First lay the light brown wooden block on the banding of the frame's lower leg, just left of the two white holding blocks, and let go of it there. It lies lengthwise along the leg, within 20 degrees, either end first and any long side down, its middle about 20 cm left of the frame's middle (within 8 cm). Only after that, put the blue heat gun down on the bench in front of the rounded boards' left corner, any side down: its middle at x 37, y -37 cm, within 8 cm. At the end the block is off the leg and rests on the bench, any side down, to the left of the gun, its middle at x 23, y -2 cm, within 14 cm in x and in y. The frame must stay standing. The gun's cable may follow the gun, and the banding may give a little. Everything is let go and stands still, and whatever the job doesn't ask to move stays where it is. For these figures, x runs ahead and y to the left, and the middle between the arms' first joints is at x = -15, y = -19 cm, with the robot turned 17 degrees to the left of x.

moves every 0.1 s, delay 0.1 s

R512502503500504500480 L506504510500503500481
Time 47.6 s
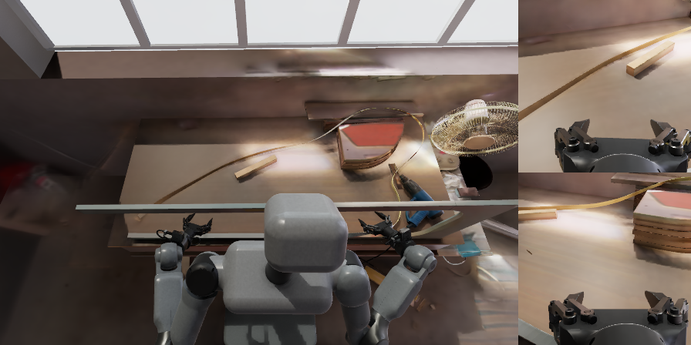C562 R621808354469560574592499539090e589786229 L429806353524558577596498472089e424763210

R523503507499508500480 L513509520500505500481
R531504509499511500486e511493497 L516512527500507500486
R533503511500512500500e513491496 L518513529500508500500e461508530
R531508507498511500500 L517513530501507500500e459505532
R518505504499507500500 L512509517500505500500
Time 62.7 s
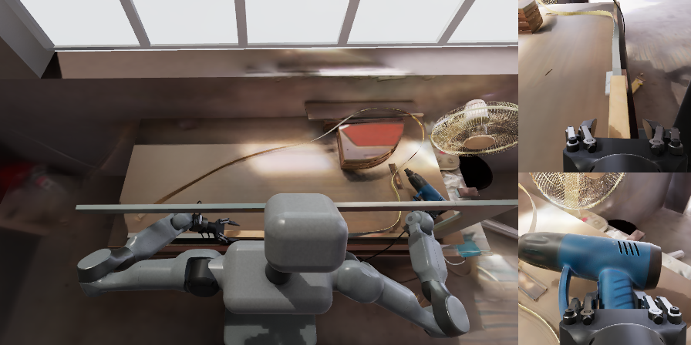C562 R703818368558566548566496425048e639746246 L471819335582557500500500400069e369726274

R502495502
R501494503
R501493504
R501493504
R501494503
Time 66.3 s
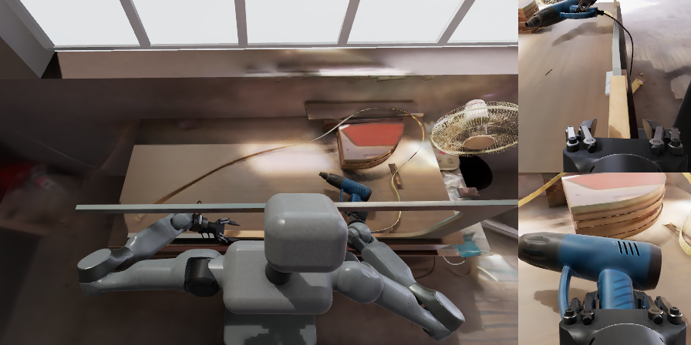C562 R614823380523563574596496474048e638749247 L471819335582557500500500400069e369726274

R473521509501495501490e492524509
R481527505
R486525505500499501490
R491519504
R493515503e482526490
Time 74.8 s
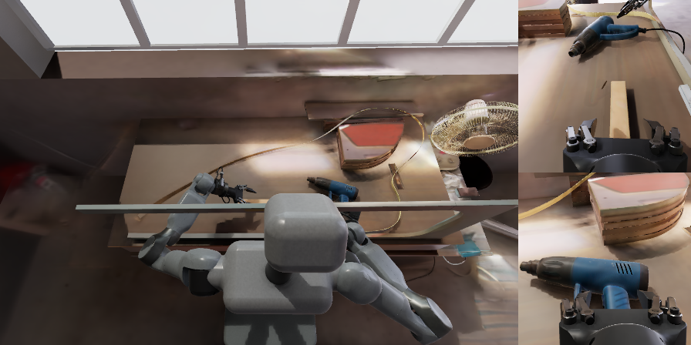C562 R603818378518564575598497480069e633757242 L491822380582557500500500400069e395775299

hold
hold
hold
hold
hold
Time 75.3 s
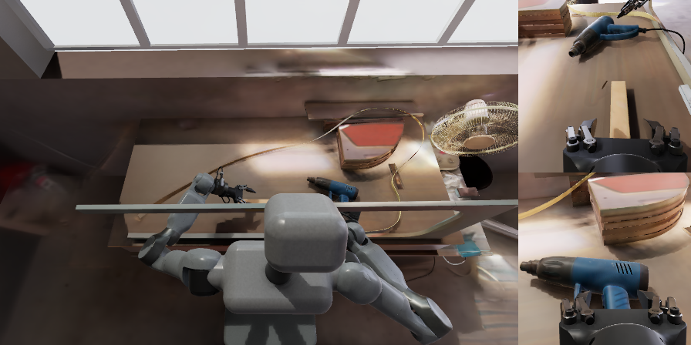C562 R603818378518564575598497480069e633757242 L491822380582557500500500400069e395775299

done
